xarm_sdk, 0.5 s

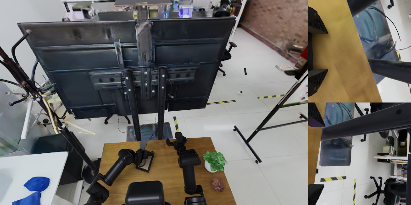R 587 -245 140, 81 10 -58, 13 -99 1, 108. L 538 -16 20, 54 -23 -81, -39 -92 0, 72. Camera -70 -36 1243, 70 -4 -71, -6 -100 0
right.set_servo_cartesian([586.9, -244.8, 140.5, 178.8, -54.7, 8.6])
right.set_gripper_position(850)
left.set_servo_cartesian([538.0, -16.0, 20.1, -179.9, -36.3, -23.1])
left.set_gripper_position(567)

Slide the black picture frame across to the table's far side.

left.set_servo_cartesian([458.5, -2.3, 17.4, -179.8, -36.2, -40.6])
left.set_gripper_position(566)
